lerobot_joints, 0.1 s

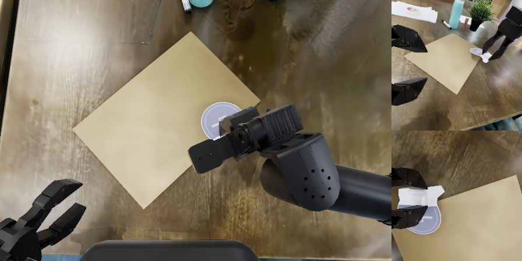R joints -32 -51 62 -142 50 54 101, 313 -132 61, 8 7 -99, 91 40 10, 34. L joints 73 13 36 -159 -33 -21 -47, 191 181 126, 60 -47 -65, -73 2 -69, 55. Camera 152 -15 860, 22 -5 -97, -1 -100 5
{"right_j1.pos": -31.9, "right_j2.pos": -50.6, "right_j3.pos": 61.7, "right_j4.pos": -141.8, "right_j5.pos": 50.1, "right_j6.pos": 54.4, "right_j7.pos": 100.9, "right_grip.pos": 32, "left_j1.pos": 73.5, "left_j2.pos": 12.8, "left_j3.pos": 36.3, "left_j4.pos": -159.1, "left_j5.pos": -32.7, "left_j6.pos": -20.8, "left_j7.pos": -46.9, "left_grip.pos": 51}

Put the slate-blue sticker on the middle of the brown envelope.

{"right_j1.pos": -41.1, "right_j2.pos": -37.8, "right_j3.pos": 72.5, "right_j4.pos": -133.4, "right_j5.pos": 56.2, "right_j6.pos": 62.5, "right_j7.pos": 103.8, "right_grip.pos": 0, "left_j1.pos": 73.5, "left_j2.pos": 12.8, "left_j3.pos": 36.3, "left_j4.pos": -159.1, "left_j5.pos": -32.7, "left_j6.pos": -20.8, "left_j7.pos": -46.9, "left_grip.pos": 52}
